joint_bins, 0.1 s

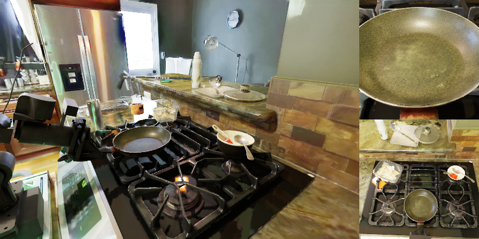R joints 0 29 9 -5 0 1, 243 1 82, 91 0 -41, -1 -100 -2, 45. Camera 173 -548 381, 53 77 -36, 82 -57 -1

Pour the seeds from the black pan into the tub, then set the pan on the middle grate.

128 128 130 125 128 128 153
